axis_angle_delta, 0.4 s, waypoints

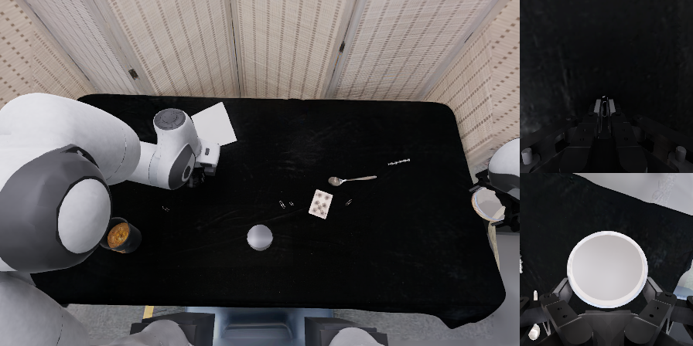R 358 -542 205, 0 0 -100, -95 -32 0, 81. L 488 210 20, 0 0 -100, -100 7 0, 7. Camera 133 -9 861, 41 2 -91, 4 -100 -1

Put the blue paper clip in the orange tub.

right gripper: 4.2
left position: -5.8 -6.1 8.1; rotation: 0.50 -0.73 -0.47 0.1; gripper: 0.0
